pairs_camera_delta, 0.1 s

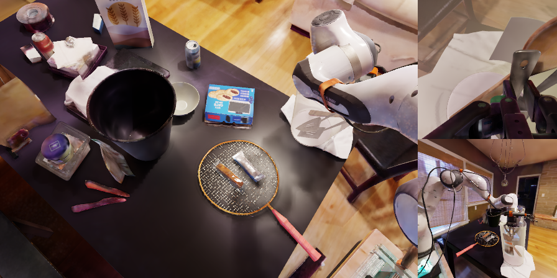R 429 -105 877, 45 53 72, -35 85 -40, 15. Camera 959, 0 -46 -89

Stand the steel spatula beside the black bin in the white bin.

position x=+2 y=-17 z=+0 rotation rx=+3.5 ry=+1.5 rz=-0.2 grip=-15
